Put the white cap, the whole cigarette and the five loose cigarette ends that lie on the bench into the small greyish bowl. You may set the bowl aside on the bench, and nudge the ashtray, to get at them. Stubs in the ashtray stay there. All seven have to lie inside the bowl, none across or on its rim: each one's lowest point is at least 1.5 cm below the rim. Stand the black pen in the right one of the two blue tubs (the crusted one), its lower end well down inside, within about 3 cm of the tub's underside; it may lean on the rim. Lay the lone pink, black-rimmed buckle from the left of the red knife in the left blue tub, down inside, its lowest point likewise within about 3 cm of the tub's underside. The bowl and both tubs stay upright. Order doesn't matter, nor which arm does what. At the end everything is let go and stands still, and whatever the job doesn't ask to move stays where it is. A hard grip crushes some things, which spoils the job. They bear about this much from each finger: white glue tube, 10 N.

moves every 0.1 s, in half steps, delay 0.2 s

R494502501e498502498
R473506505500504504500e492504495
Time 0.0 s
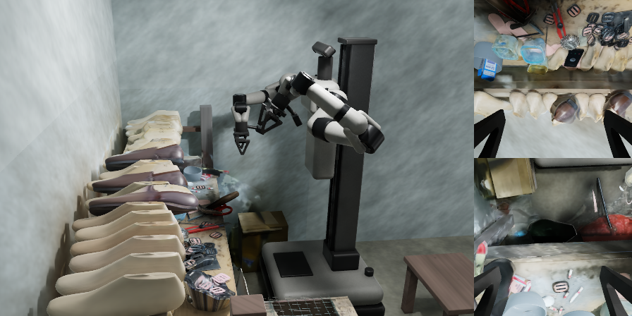C520 R506674746502600498508498400089e559617812 L523616642443582498507503400089e611615608

R447516508499510510500e485508488
R421522507500512514500e476512481
R409528506502512514500e465514474
R397532503502512518500e455514467
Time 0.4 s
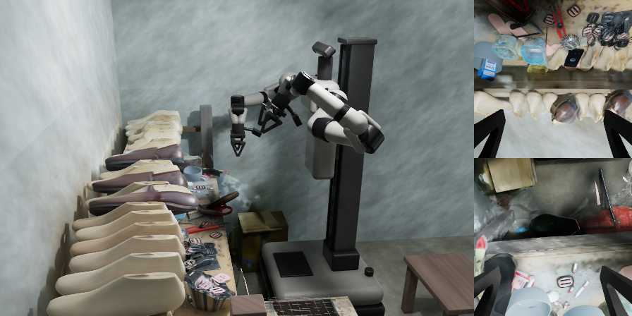C520 R500678747498600498503498400089e557619810 L523616642443582498507503400089e611615608

R394534498506508521500e450510460
R398538493510502519500e443506453
R403534485514496518500e440500447
R407528484518492518500e438494445
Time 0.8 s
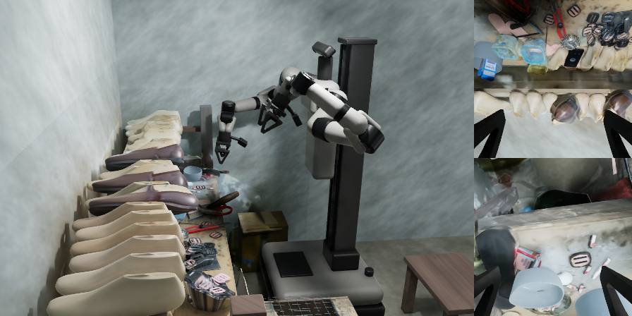C520 R481688748487599503496503400089e549622803 L523616642443582498507503400089e611615608

R413522482520486520500e442486443
R423514483522484519500e448480446
R433506488522484517500e453478448
R439496489518484516500e463478456
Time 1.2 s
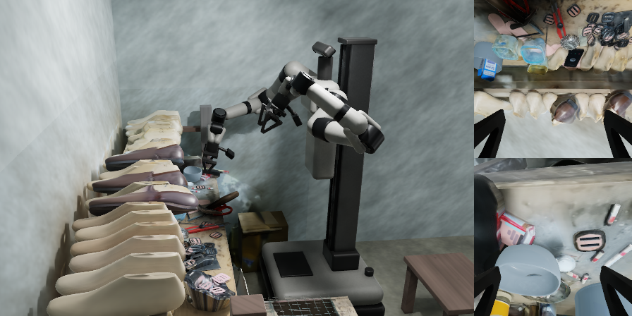C520 R464696746475595516502517401089e538622793 L523616642443582498507503400089e611615608

R453492493515486512500e472482467
R470492499511492507500e484486480
R486492500506496505500e493492491
R496496502
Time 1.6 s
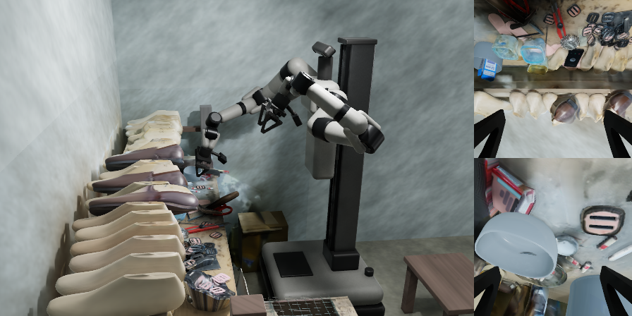C520 R454697744464590524510529405089e531619785 L523616642443582498507503400089e611615608

R498496504
R497496506
R497498506
R497498506
R498496504
R498496502
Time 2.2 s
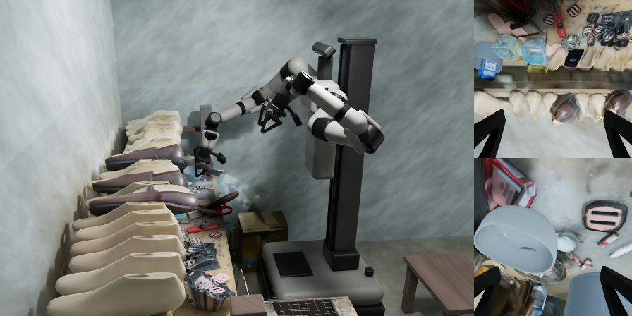C520 R453697744463590525511531405089e530618784 L523616642443582498507503400089e611615608

hold
hold
hold
R496508502500502498460
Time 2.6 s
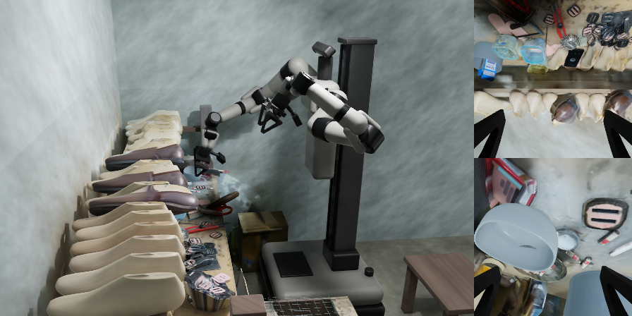C520 R453697744463589525511531405089e530618784 L523616642443582498507503400089e611615608

R490516503500502500460
R485520504500500500460
R486520498498498500478
R490524503498500498494
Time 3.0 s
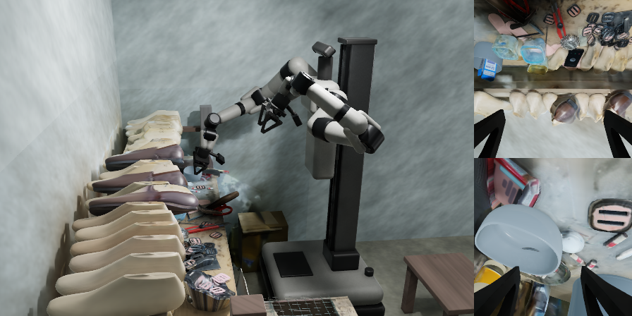C520 R452699745463589526510532406046e530618782 L523616642443582498507503400089e611615608

R489524507
R489526507
R494516501
R498514500
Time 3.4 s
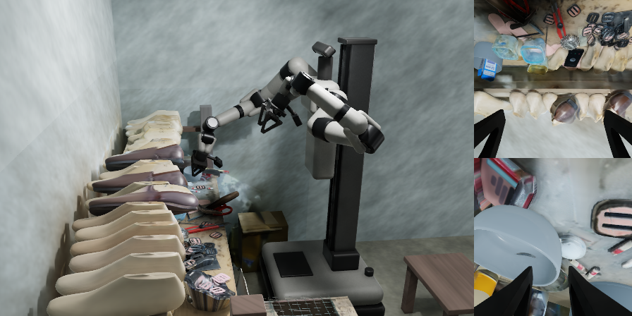C520 R449703746463589525511531406032e529620779 L523616642443582498507503400089e611615608

R494512501
R495514506
R498510504
R498504500500502500469
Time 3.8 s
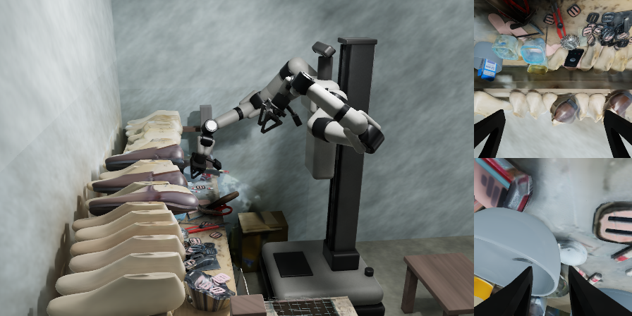C520 R448706746463589525511531406032e528622778 L523616642443582498507503400089e611615608

R498502500500502500469
R500500502500502500483
R500500504
hold
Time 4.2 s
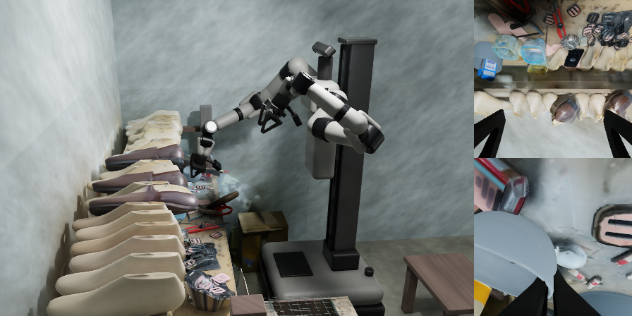C520 R448707746463589525511531406004e528622777 L523616642443582498507503400089e611615608

hold
R502488498
R502474496
R509456473
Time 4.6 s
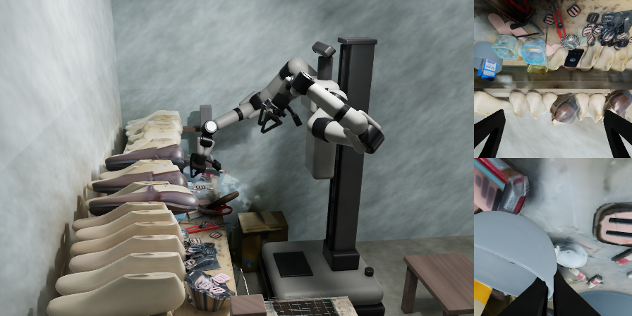C520 R448707746463589525510531405004e528622777 L523616642443582498507503400089e611615608

R517446458
R510462467
R503488490
R503500508
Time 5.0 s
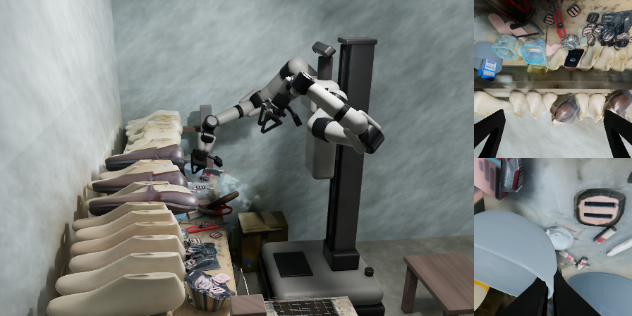C520 R450699740463590524510530405004e528620779 L523616642443582498507503400089e611615608

R503502506
R504502504
hold
hold
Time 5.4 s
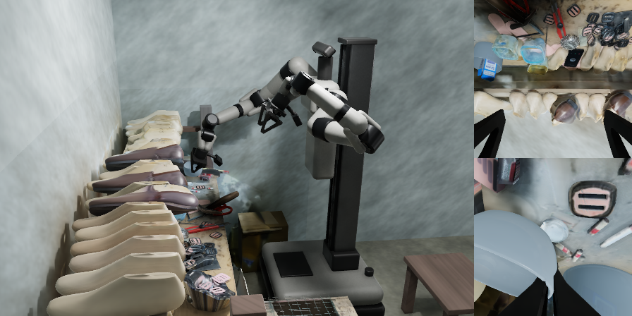C520 R450698739462589524510530405004e528620779 L523616642443582498507503400089e611615608

hold
hold
hold
hold
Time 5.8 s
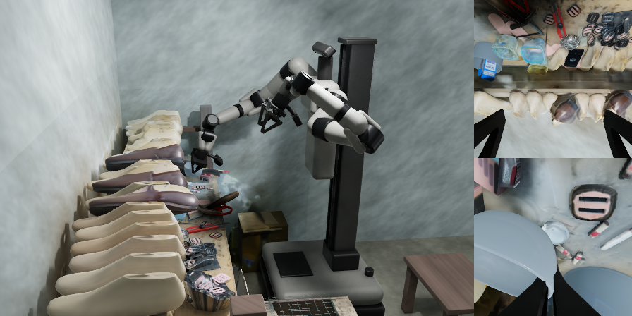C520 R450698739463589525510531405004e528620779 L523616642443582498507503400089e611615608

R505500491
R512500479
R513498477
R513498473
R513500473
R515500470
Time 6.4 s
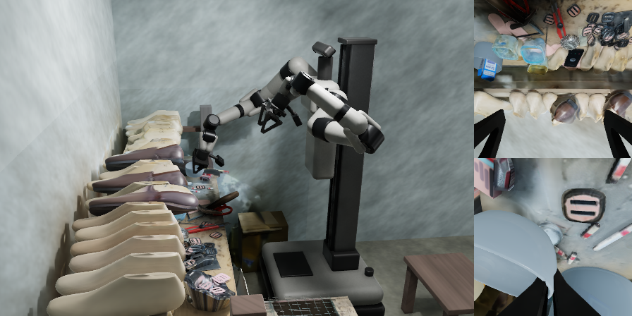C520 R452698737463589526510531405004e528620779 L523616642443582498507503400089e611615608

R517500470
R518498468
R518500466
R516498466
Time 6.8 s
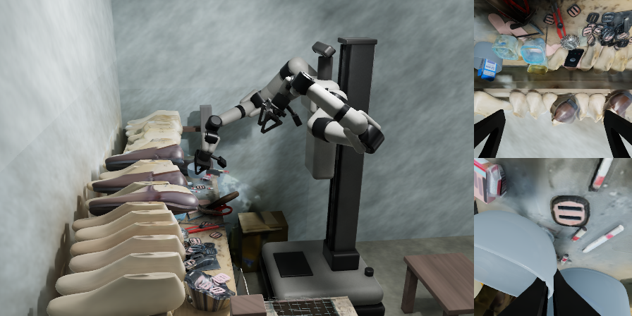C520 R454698734463589527509532406004e529621779 L523616642443582498507503400089e611615608

R516498464
R516498464
R516500464
R516500464
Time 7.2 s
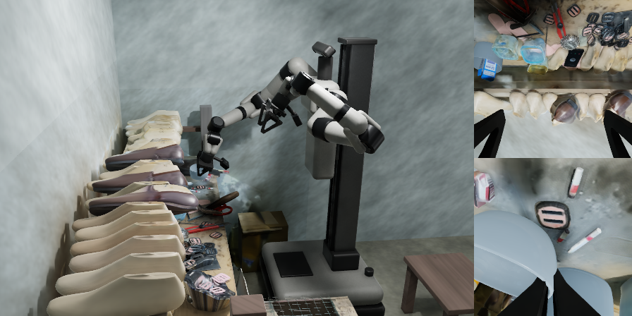C520 R458698729463589527509532406004e529622778 L523616642443582498507503400089e611615608

R516498466
R516498466
R516498464
R518500462
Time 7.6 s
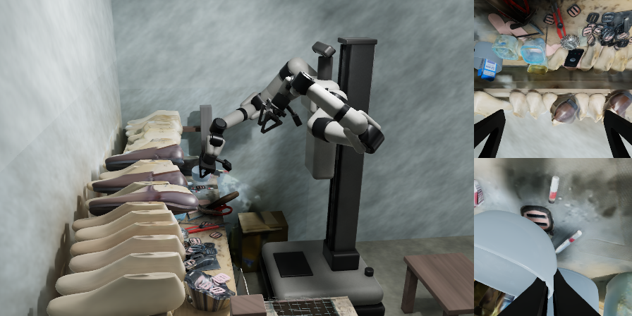C520 R461698724463589527509532406004e529623776 L523616642443582498507503400089e611615608

R516500462
R516500464
R516500464
R516500466e493492487
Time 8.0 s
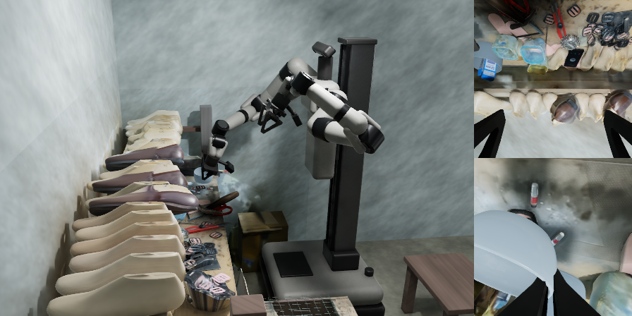C520 R464698719463589527509532406004e528625774 L523616642443582498507503400089e611615608

R516500464e491490487
R510496465
R506496468
R507498471
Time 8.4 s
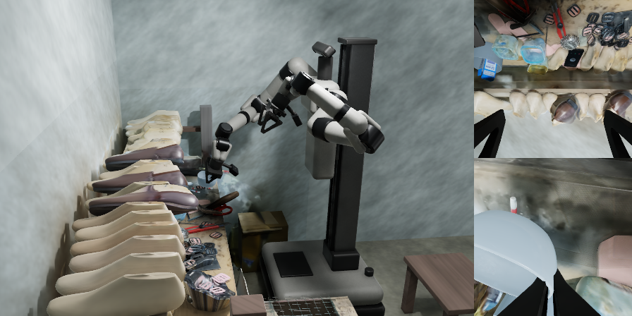C520 R468700713464589526511532406004e528625773 L523616642443582498507503400089e611615608

R513502469
R515504470e492492483
R513504469e490488483
R510502469
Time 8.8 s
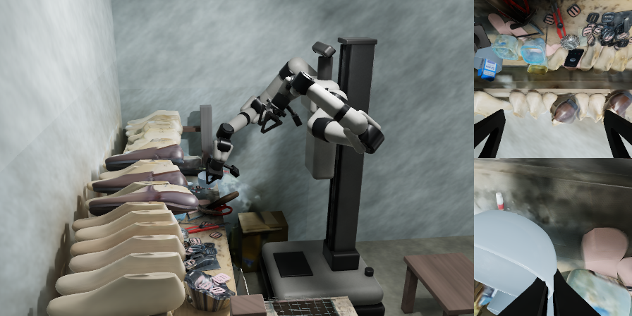C520 R469699708463589526510531405004e527625770 L523616642443582498507503400089e611615608

R504498466
R506502468
R509508471
R513510473e492492479
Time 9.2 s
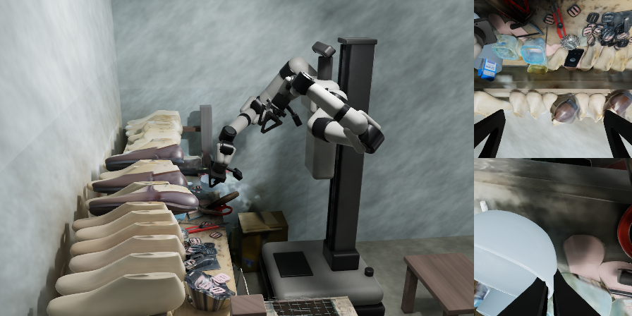C520 R473700703463590525510531405004e526625767 L523616642443582498507503400089e611615608

R508516479e492488479
R500516480
R498514478
R498514482
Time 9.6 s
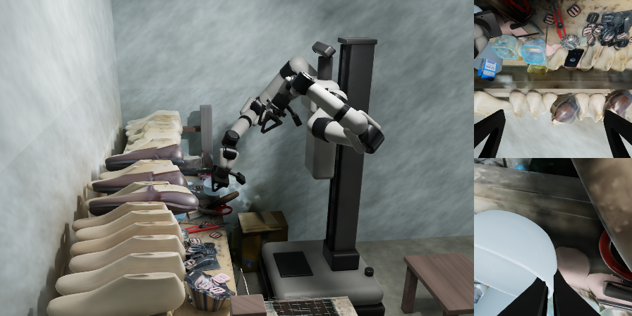C520 R476704699464589527510533406004e526625763 L523616642443582498507503400089e611615608

R500518486
R499516492
R499510490e495492491
R497504490498498502523e495488493
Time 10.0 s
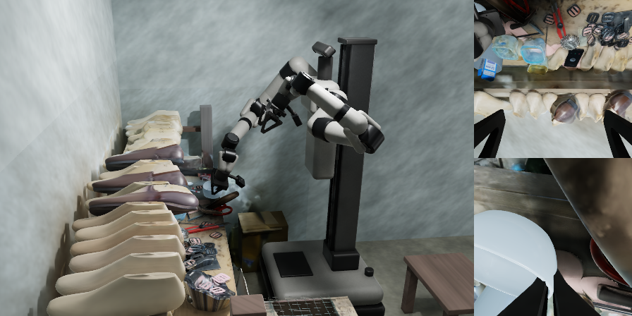C520 R475707697464589527509532406004e526626760 L523616642443582498507503400089e611615608

R497498492498498502523
R497498494496498500517
R499498494
R499498492
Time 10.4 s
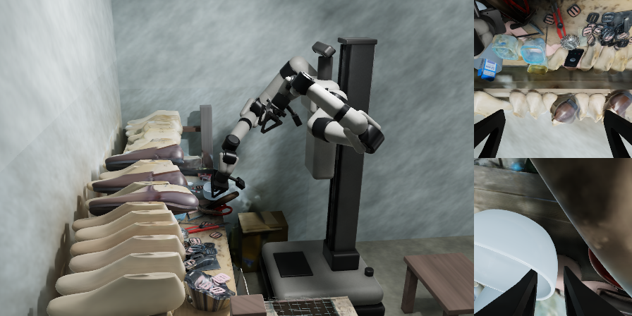C520 R475708697463589527509532406024e525625760 L523616642443582498507503400089e611615608

R500498496
hold
R511472489
R522446482
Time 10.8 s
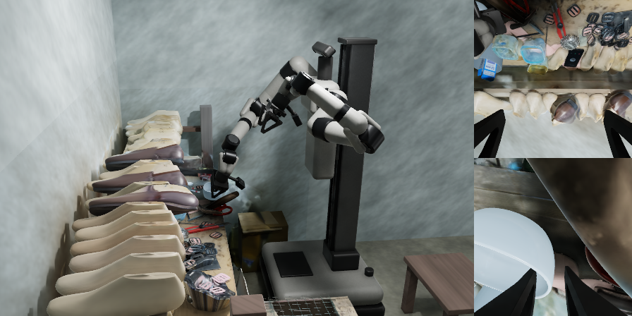C520 R475708696463589525510531405025e525625760 L523616642443582498507503400089e611615608

R512422503490510497500
R496416534479522490500
R476426574477530487500e505438583
R470438585479530490500e511434584
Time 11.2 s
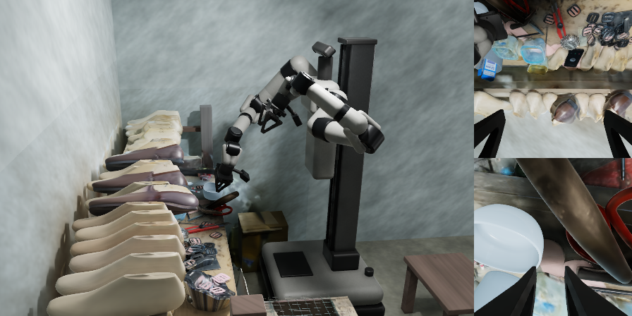C520 R480697692468593519510523403025e525621764 L523616642443582498507503400089e611615608

R477442584475526489500
R481442582473526487500
R481464560487518494500
R489488527498506502500
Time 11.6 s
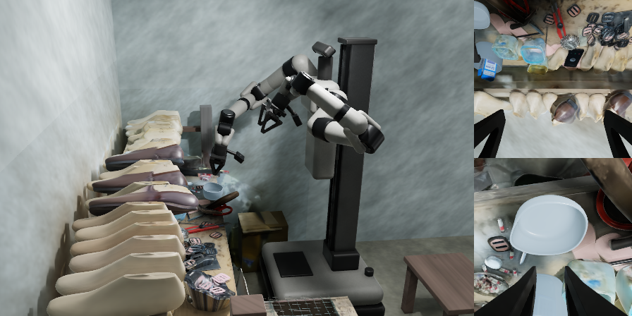C520 R477684707481598507492506400025e527611780 L523616642443582498507503400089e611615608

R503498494
R505500492
R505502494
R504502496
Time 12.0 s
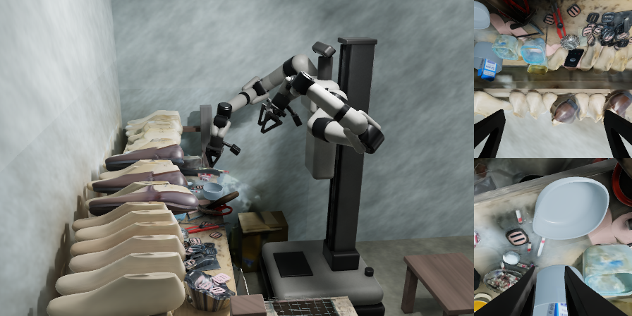C520 R474680714481598505486503401025e529607785 L523616642443582498507503400089e611615608

R502502496
hold
hold
hold
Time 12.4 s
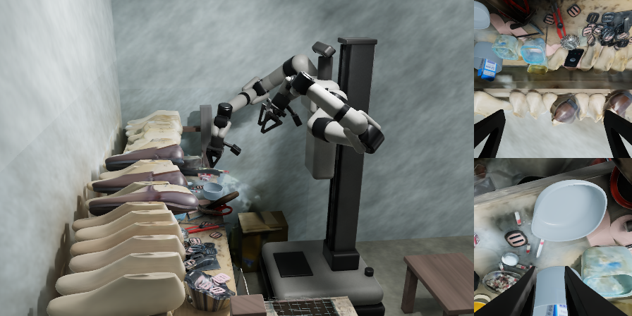C520 R474681713482598505486502401025e529607785 L523616642443582498507503400089e611615608

hold
R493514507498500500500e504510504
R481548528492500501500e515538514
R471590559486500502500e529566525
R482622593488504499500e543578531
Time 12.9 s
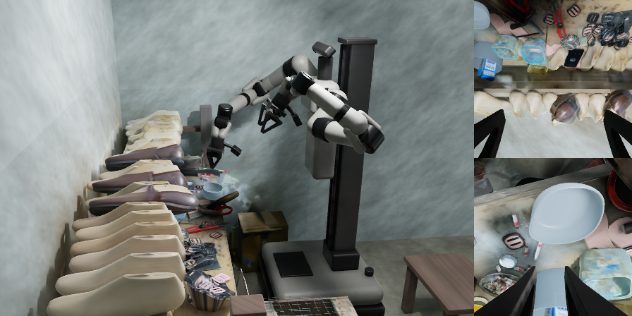C520 R474683713482598502488500401025e530610786 L523616642443582498507503400089e611615608

R506630607495504493500e547570531
R518596576499502494500e536548520
R510540535e517520510
R495502511
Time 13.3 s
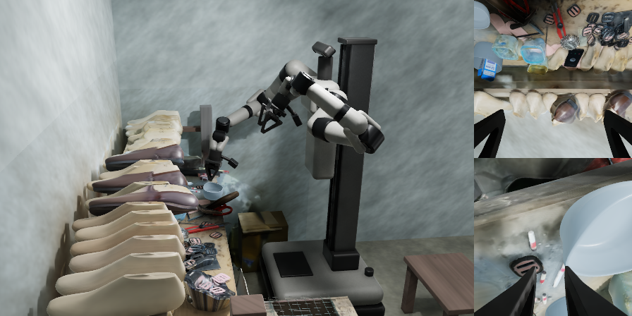C520 R471702726481598494487491401025e536622790 L523616642443582498507503400089e611615608

R488488503
R490490503
R492492503
R492492503
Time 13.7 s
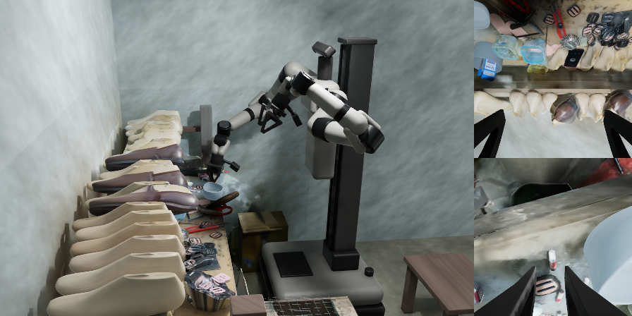C520 R474708731484598495485492401025e539625791 L523616642443582498507503400089e611615608

R494494501
R496496500
hold
hold
hold
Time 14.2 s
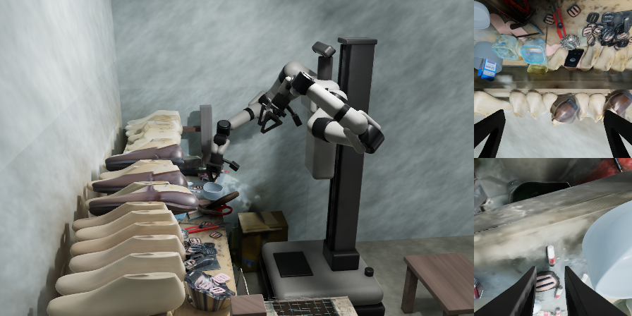C520 R473707731483598495486492401025e539625791 L523616642443582498507503400089e611615608

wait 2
R496506502
R492512501
R490514497
R494514495
R498514496
R500514498
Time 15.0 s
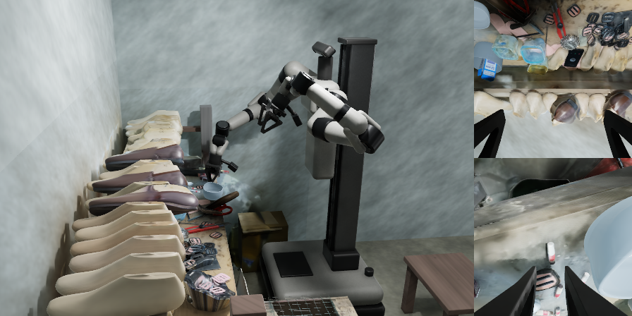C520 R471708731482598495486492401025e538626790 L523616642443582498507503400089e611615608

R500514500
R502516498
R502516498
R502516498
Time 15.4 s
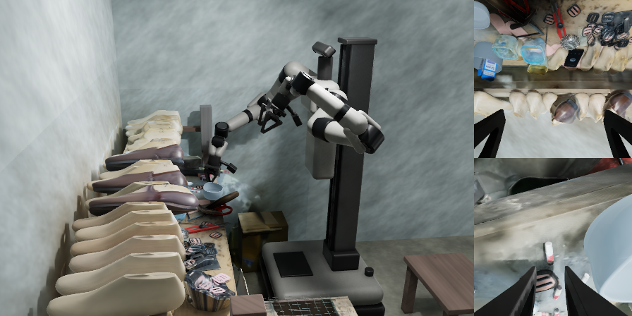C520 R470710730481598495487492401025e537626789 L523616642443582498507503400089e611615608

R502516498
R502514498
R502512498
R502514498
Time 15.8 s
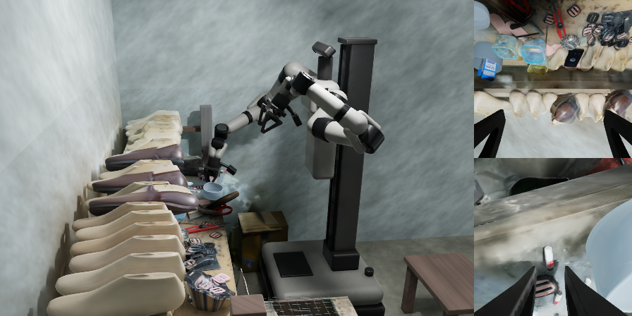C520 R469712730482598495487492401025e537627788 L523616642443582498507503400089e611615608

R502514498
R504514498
R502514500
R502512500
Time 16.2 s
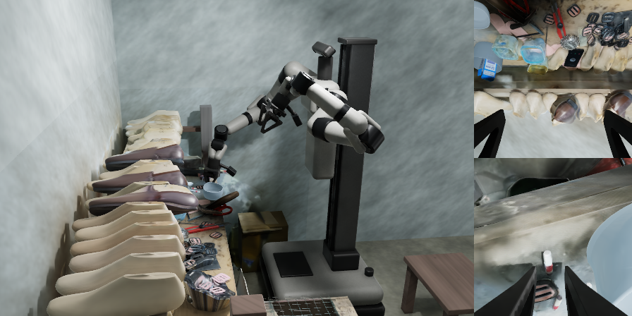C520 R469713730482598495487492401025e537628787 L523616642443582498507503400089e611615608

R504510498
R504506498
R504506498
R504506500
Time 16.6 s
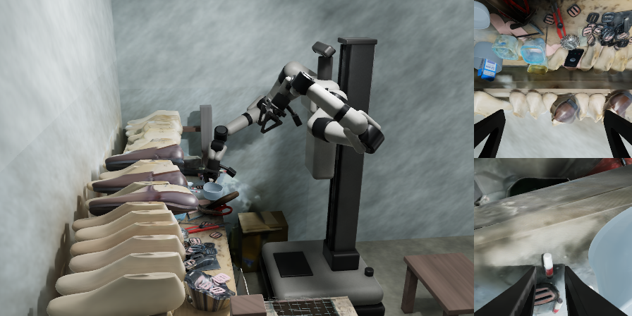C520 R469714730482598495487492401025e537629786 L523616642443582498507503400089e611615608

R504506500
R502504500
hold
hold
R502502500
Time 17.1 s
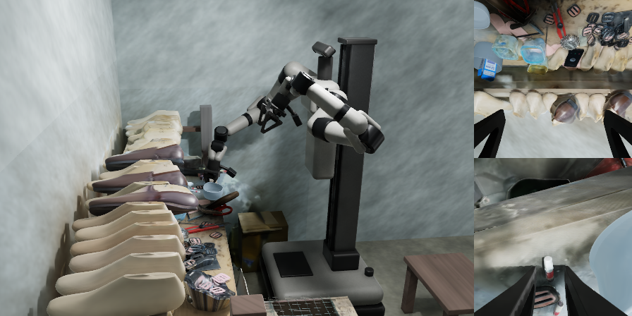C520 R469715730482598495486492401025e537629786 L523616642443582498507503400089e611615608

R500504500
R500504500
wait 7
R500500500500500500488
R500498500500500500488
R500500500500500500493
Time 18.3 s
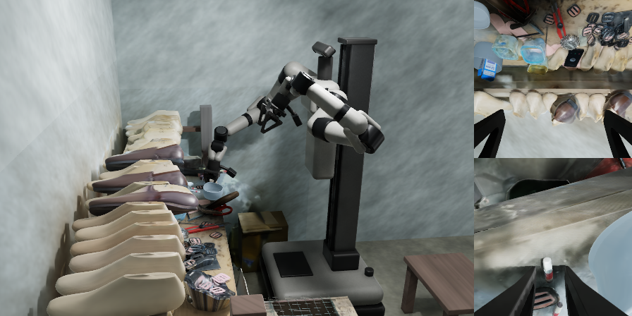C520 R469715730482598494487492401023e537629786 L523616642443582498507503400089e611615608

R500502500
R500502500500500500494
R500502498500500500494
hold
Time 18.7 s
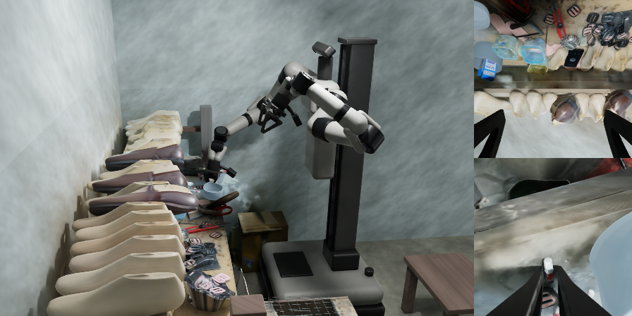C520 R469715730482598494486492401011e537629786 L523616642443582498507503400089e611615608

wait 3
R502486498500500500507
R504472498
R504450498501504494500
R499438506506508487500
